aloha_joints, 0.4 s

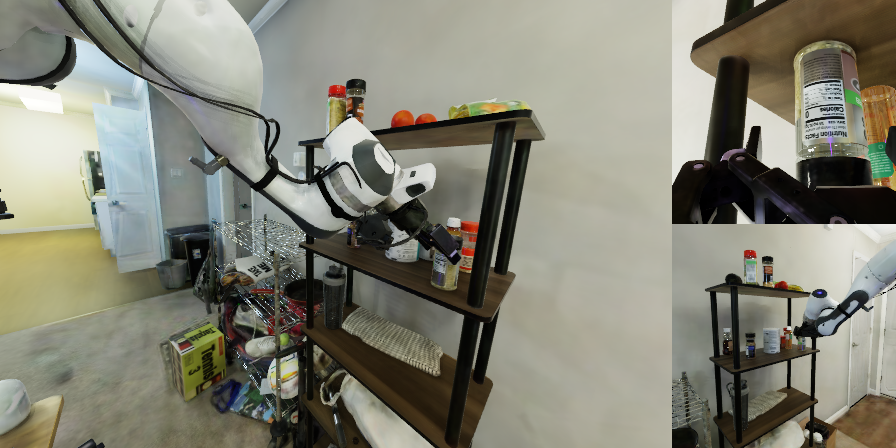R joints -17 23 2 -98 -46 162 56, 785 -202 81, 60 -38 -70, 53 85 -2, 87. Camera 289 -383 247, 67 71 -22, 73 -68 2
[-0.289, 0.401, 0.043, -1.714, -0.798, 2.819, 0.986, 1.00]

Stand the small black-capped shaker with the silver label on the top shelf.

[-0.278, 0.490, 0.028, -1.622, -0.809, 2.835, 1.005, 1.00]
